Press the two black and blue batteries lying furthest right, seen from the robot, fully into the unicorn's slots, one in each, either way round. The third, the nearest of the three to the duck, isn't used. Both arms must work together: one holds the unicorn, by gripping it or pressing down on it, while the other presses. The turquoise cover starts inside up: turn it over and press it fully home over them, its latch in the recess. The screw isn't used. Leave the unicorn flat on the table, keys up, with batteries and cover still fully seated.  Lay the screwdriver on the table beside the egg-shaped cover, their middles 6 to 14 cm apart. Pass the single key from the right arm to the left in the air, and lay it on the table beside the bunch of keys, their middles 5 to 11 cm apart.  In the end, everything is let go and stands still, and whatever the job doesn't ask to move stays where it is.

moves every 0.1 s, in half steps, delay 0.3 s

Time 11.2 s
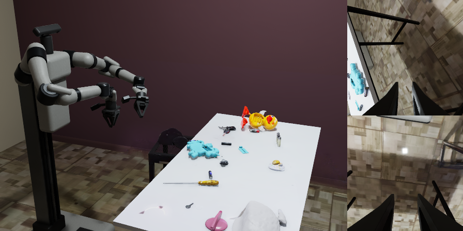C520 R418692736499600499526501597028e362627668 L456686754506565424469574560017e392636848

B519495505
B519495505
B519495505
B519495505
B519495505
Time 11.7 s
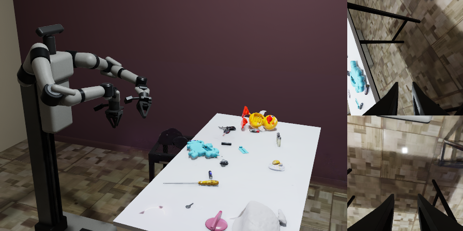C520 R423692734499600499525501597028e367627665 L461686752507565424468574560017e395636846

B519495504
B519495504
B519496505
B519496505
B519496505
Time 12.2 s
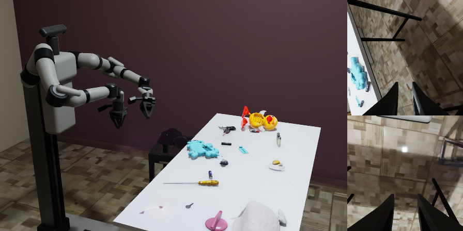C520 R428692731499600499524501597028e373627663 L466686751508565424468574560017e399636844

B519495505
B519495505
B519495504
B519495504
B519495505
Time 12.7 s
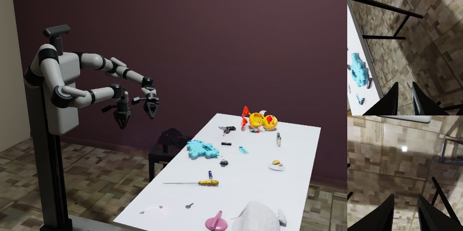C520 R434692729499600499522501597028e380627659 L472686749509565424467574559017e404636841

B519495505
B519495505
B519495505
B519495505
B519495505
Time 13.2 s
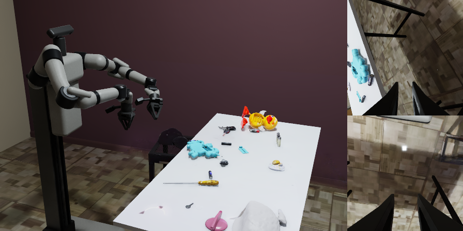C520 R440692727499600499521501598028e387627656 L477686747510565425466574559017e408636838

B519495505
B519495505
B519496504
B519496504
B519496505
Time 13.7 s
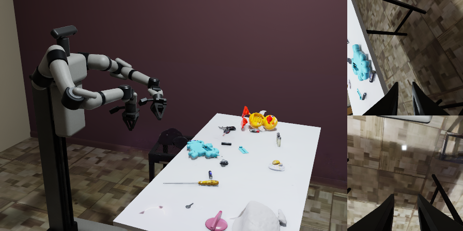C520 R445692725499600499520501598028e393627654 L482686745511565425466574558017e411636836

B519495505
B519495505
B519495505
B518495505
B518495505
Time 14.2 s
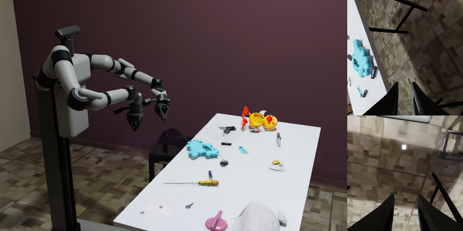C520 R451692723499600499519501598028e400627651 L488686744512565425465574558017e416636833

B518495505
B519495504
B519495504
B519495505
B519495505
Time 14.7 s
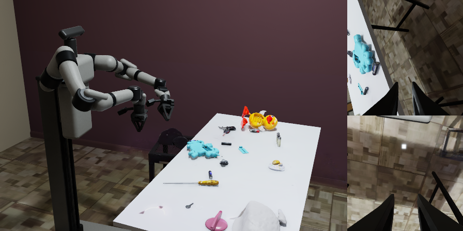C520 R456692721499600499517501598028e406627648 L492686742513565425464574557017e420636831

B519495505
B519495505
B519495505
B519495504
B519495505
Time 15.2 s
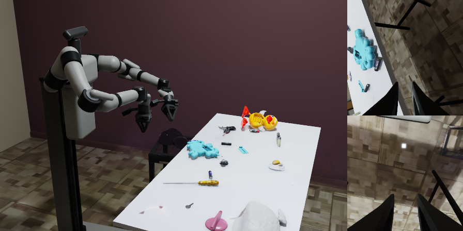C520 R462692719499600499516501599028e412627646 L498686741514565425463574557017e424636828

B519495505
B519495505
B519496505
B519496504
B519495505
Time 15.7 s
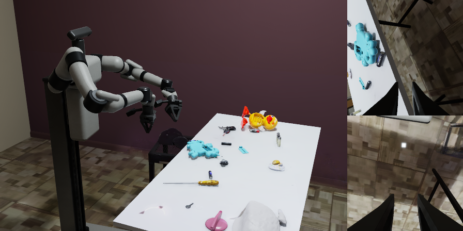C520 R468692717499600499515501599028e419627643 L504686739515565425463574556017e429636826

B519495505
B519495505
B519495505
B519495505
B518495505
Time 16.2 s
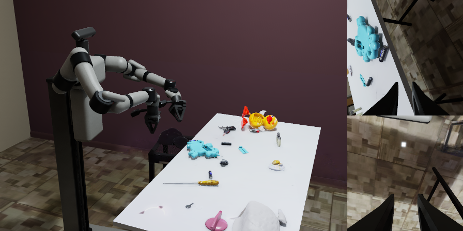C520 R473692715499600499514501599028e425627641 L508686738516565426462574556017e433636824

B518495504
B518495504
B519495505
B519495505
B519495505
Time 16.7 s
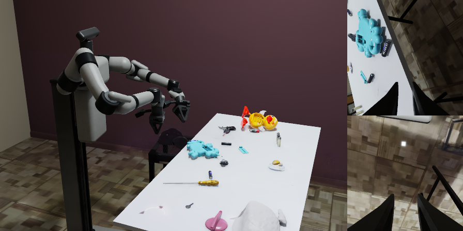C520 R479692713499600499512501599028e432627638 L514686737517565426461574556017e437636821

B519495505
B519495505
B519495505
B519495505
B519495505
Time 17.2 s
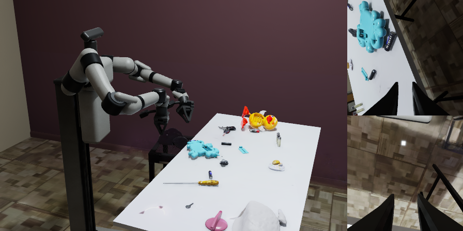C520 R485692711499600499511501599028e439627636 L520686735518565426460574555017e442636819

B519495504
B519495504
B519495505
B519495505
B519495505
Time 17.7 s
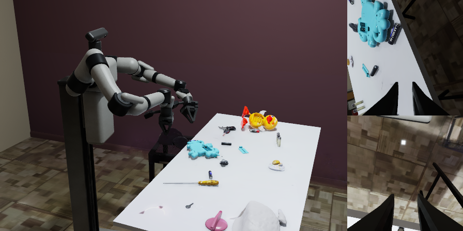C520 R491692710499600499510501600028e446627634 L525686734519565426460574555017e446636817

B519495505
B518495505
B518495505
B518495504
B519496504
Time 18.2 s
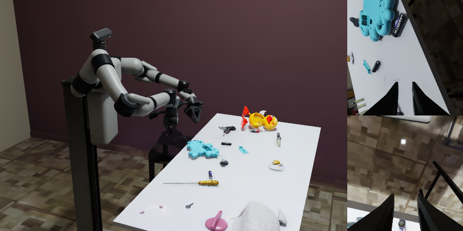C520 R497692708499600499509501600028e453627632 L531686733520565426459574554017e451636814

B519495505
B519495505
B519495505
B519495505
B519495505
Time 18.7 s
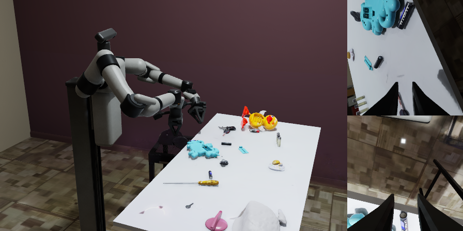C520 R502692707499600499507501600028e459627630 L536686732520565427458574554017e455636813

B519495505
B519495504
B519495504
B518495505
B518495505
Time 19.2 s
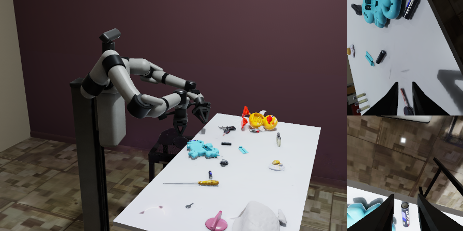C520 R508692706499600499506501600028e466627628 L541686731521565427458574553017e459636811

B518495505
B519495505
B519495505
B519495505
B514496503
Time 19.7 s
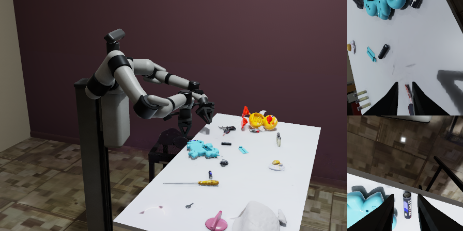C520 R514692704499600499505501600028e472627626 L547686730522565427457574552017e464636809

B509498502
hold
hold
hold
hold
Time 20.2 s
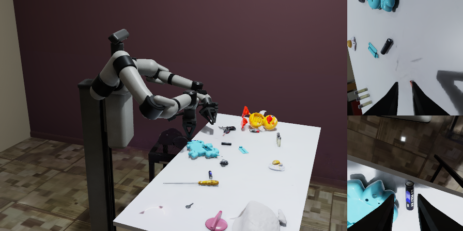C520 R518692703499600499504501600028e478627625 L551686729523565427457574552017e467636807

R505516507502498500500
R510530512502494500500
R507534515500494502500e516494522
R500528512e513484516
R501518504
R504514501
R500510502
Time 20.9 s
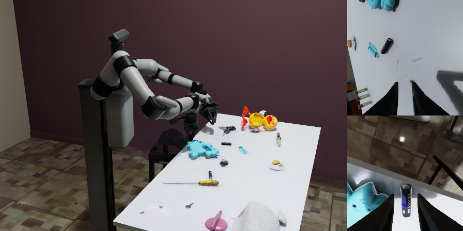C520 R520699705498600500501500600028e480628627 L551686729523565427457574552017e468636807

R496512503
R494516503e505490505
R494518503e505488505
R500512502
R500514500
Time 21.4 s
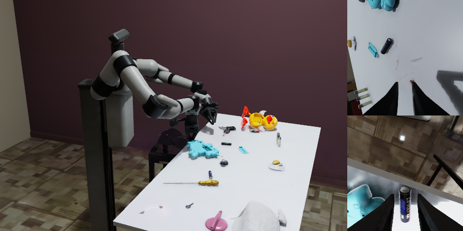C520 R521701705500600500501500600028e481627628 L551686729523565427457574552017e468636807

R498512498
R498512498
R498512498
R498512498
R498512498
R498512498
R498512498
R498512498
R497512496
R497512496
R497512496
R498512498
R496512499
R491506497
R485500496
R486500498500500500482
R489502498500500500482
R495502497500500500492
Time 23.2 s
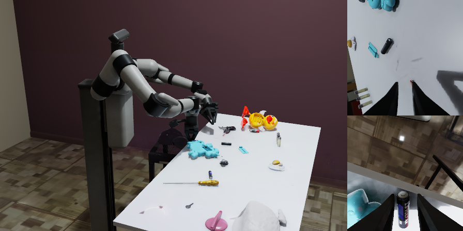C520 R521702705500600500501500600027e482626629 L551686729523565427457574552017e468636807

R497502496
R498502498
R498502498
R498482498500500500505
R498464498
R503440495500506502500
R510430490501512504500
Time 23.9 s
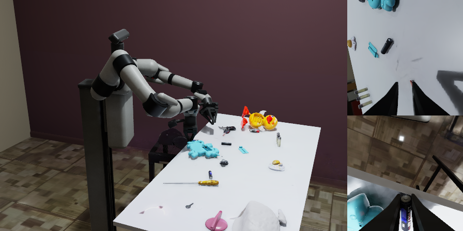C520 R519702705500600501501499600013e481625628 L551686729523565427457574552017e468636807

R521448478503524506500e496452487
R522472472506532509500e491462485
R521484470506534511500
R523486470506534513500
R524484474508534513500
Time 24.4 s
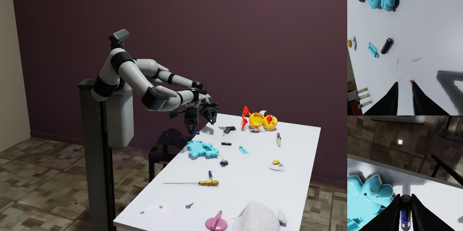C520 R521689703496600504512497599013e480618625 L551686729523565427457574552017e468636807

R522486472508536513500
R518492473508532513500 L477498482500492500500
R518496477506528511500 L453498465500482500500
R513498483505522507500e495490495 L443504463499484504500
R512498486505522507500e495490495 L440516472501482506500
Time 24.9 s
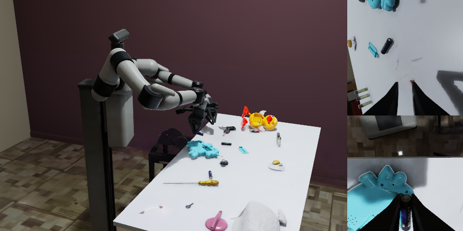C520 R526686696487598513541493591013e477615621 L551685729524565428456574552017e468634807

R517496481506526509500 L444512469501478504500
R515498483506522509500 L442510467503486504500
R517498483507524507500 L446510471503484504500
R515502483508526509500 L460484456501478494500
R513500483506522509500 L472458444498480488500
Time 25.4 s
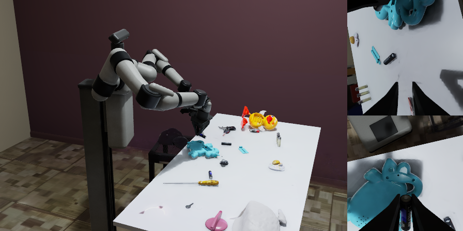C520 R529686692483596520560494580013e475614619 L538686720535565432448574543017e468616811

R515500481506524509500 L461466424496478490500e516496473
R517500481508528509500 L461470413498476490500
R515500483505522507500 L477470427498482490500
R513500484506522509500 L491470424495486493500
R514498485508524509500 L508476438499482492500
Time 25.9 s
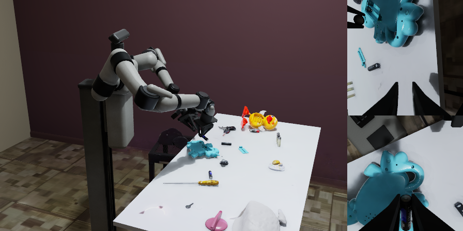C520 R533686688482594529575495566013e473615617 L526690714545568442438571534017e468614808

R515500483505522507500 L488488429496488499500
R508502488503512506500 L493492459498494500500e535522470
R507500495505510503500 L498494466498494498500e535510470
R508498497505512503500 L505494473499492496500
R509498492503512504500 L500490462498494498500
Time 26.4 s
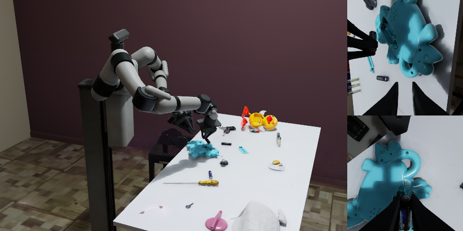C520 R536686683481592536586498551013e472616616 L523686698555565448436573524017e476627800

R507498493503510504500 L497494468498494500500
R507498495503508504500 L498496474
R507498495503508504500 L496498478500498500500e524502476
R506498497503508504500 L495500483502496500500e526500473
R504498497502508502500 L501492480500496498500
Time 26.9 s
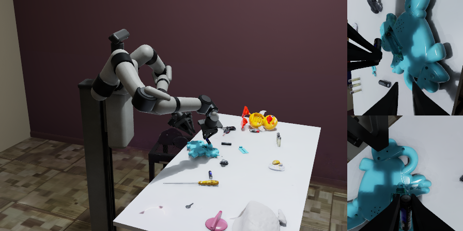C520 R537686682482590539590499544013e471616615 L523685692559564452435574519017e483632793

R505500495502508502500 L500492478
R503498495 L500498486500498500500
R502496502 L499500494
R502496502 L497500496
R504498501
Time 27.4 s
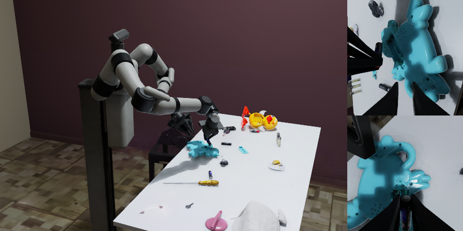C520 R538687681483590541592500539013e471616615 L523685688561565454435574517017e486634789

R504496501
hold
hold
hold
hold
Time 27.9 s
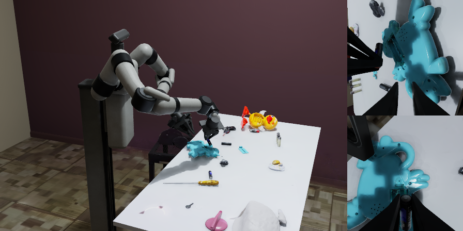C520 R538686681483589541592500538013e471616615 L523685688561565454435574517017e487635788

hold
R498502500 L504514487500500498483
R496504503500498500500 L506524477500498498483
R496504503 L504520475
R496504503 L501516484
R496504503 L503516495
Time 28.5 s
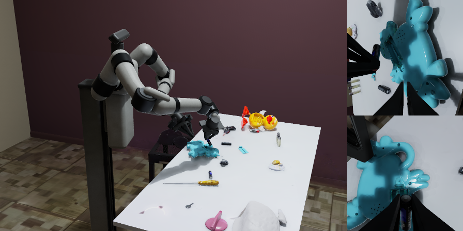C520 R538686681483589542592500538013e471616615 L523689686561565455434573518000e487637786

R498504502500496500500 L504516499
R499502504 L503506495
R497504505 L502504498
R495502505 L500506500e504494499
R494504503 L498508502e502494500
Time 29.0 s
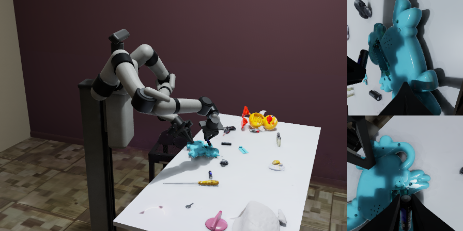C520 R538687681483589542592500538013e471617615 L523694685561566456434573518000e488641783

R494504503 L498510502
R494502503 L498508502
R496502503 L499506504
R496502503 L498506502
R496500503 L498504500
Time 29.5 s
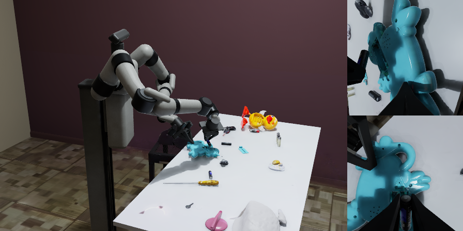C520 R538688681482589542592500538013e471617615 L523694685562564455435575516000e488641783

R496500503 L498506502
L498506502
L496504501
L496504501
L498504502
L498504500
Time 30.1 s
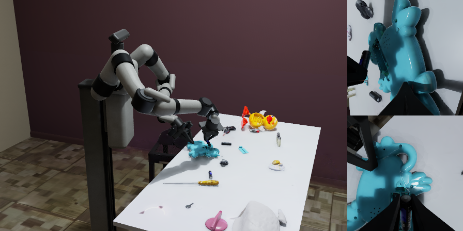C520 R538688681482589541592500539013e471617615 L523694685562563454436575516000e488641783

L498504502
L498504502
L498502502
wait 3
R500510498 L498504502
R501518496502498500500 L498504502
R499522496 L499504504
R501516496 L497506505
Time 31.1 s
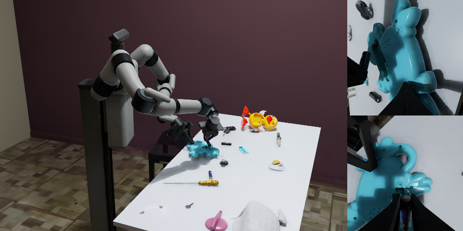C520 R538688681482589541592500540013e471618615 L523695685562563454436575516000e488641783

R504510497 L497506505
R506512497 L497506505
R506514497 L499506504
R504514497 L499506504
R504506499 L499506504
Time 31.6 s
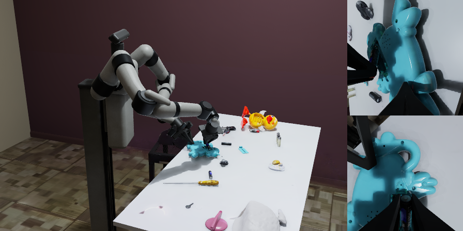C520 R537692680481589542591500541013e471619615 L523695684562563454436575516000e487641783

R504502499 L497506505
L497506505
L497506505
L497506505
L497506505
L497506505
L497506505
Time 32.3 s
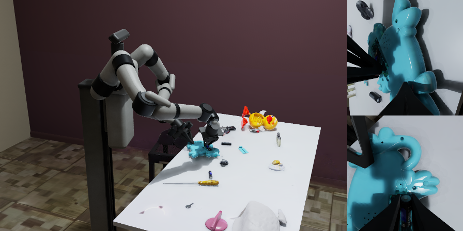C520 R538694680481589542591500541013e472621616 L523694684563563454436575516000e487641783

L497506505
L497506505
L497506505
L497506505
L497506505
R501500496500502502500 L497506505
R503500493499502504500 L497506505
R503502495499500504514 L497506505
R501502496498500502508 L497506505
L497506505
L497506505
L497506505
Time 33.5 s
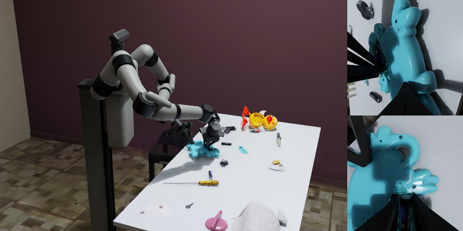C520 R539695679480589542592501540022e472621616 L523694684563563454436575516000e487641783

L497506505
R491490518 L497506505
R485484531 L497506505
R487486529 L497506505
R498490513502500498487 L497506505
R503492504500500498487 L497506505
R500494502500500500495 L497506505
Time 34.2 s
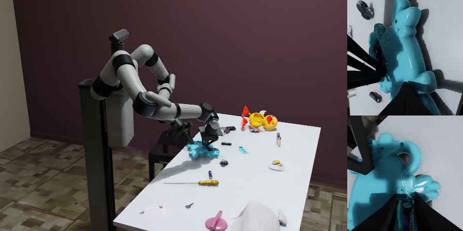C520 R536694682480589541592502540021e472621616 L523694684563563454436575516000e487641783

R500494502 L497506505
R500494502 L497506505
R500494502 L497506505
R505496491 L497506505
R507500483 L497506505
R506500487 L497506505
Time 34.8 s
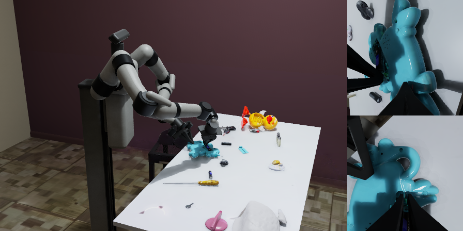C520 R537693683480589542592502540006e472621616 L523694684563563454436575516000e487641783

R504502487 L497506505
R505506483 L497506505
R505506483 L497506505
R503512483 L497506505
R505516481 L497506505
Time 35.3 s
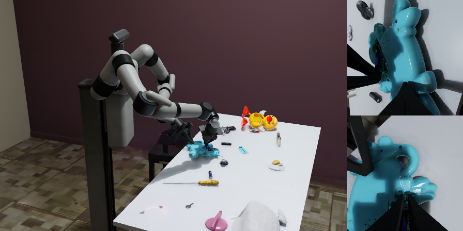C520 R537693682480588542591501541006e472621616 L523694684563563454436575516000e487641783

R505518479 L497506505
R506514479 L497506505
R505512481 L497506505
R502510486 L497506505
R502510486 L497506505
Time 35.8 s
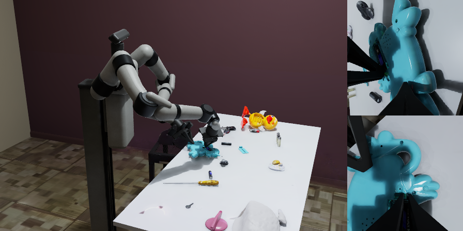C520 R538695681479588542591502541006e472621617 L523694684563563453436575516000e487641784

R500510486 L497506505
R500510486 L497506505
R500510486 L497506505
R500510486 L496506503
R500510486 L497506505
R502508487 L497506505
R502508487 L497506505
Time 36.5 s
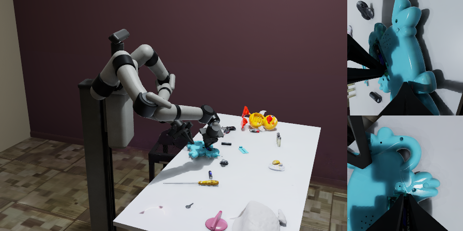C520 R538695680480588543591501541006e472621616 L523694684562563453436575516000e487641784

R500510486 L497506505
R500510488 L497506505
R502508487 L497506505
R502508487 L497506505
R502508487 L497506505
R502490487 L497506505
R500472488 L497506505
R499452456498508500532 L497506505
R499436433502512500532 L497506505
R503448420502514498519 L497506505
R499468423502514500500 L497506505
R495478434504512501500 L497506505
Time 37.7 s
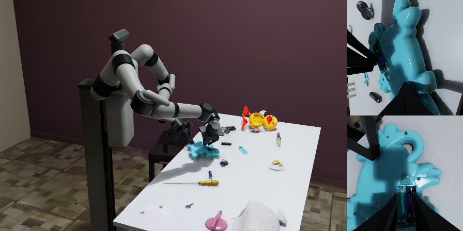C520 R538690675481588543593502537027e469618614 L523694684562563453436575516000e487641784

R496484462504506499500 L497506505
R497488458504506499500 L497506505
R497490444504510499500 L497506505
R498492427504514501500 L497506505
R498496450502510502500 L497506505
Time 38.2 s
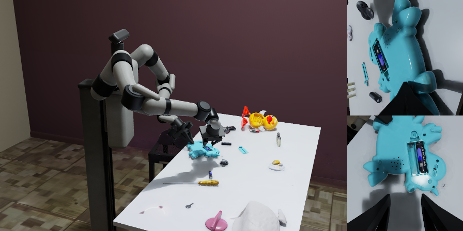C520 R538684658487588546596501527037e461612608 L523694684562563453436575516000e487641784

R497500458504508501500 L497506505
R496502452506508499500 L497506505
R496506432504512499500 L497506505
R496504450502510502500 L497504505
R497508458502508502500 L497506505
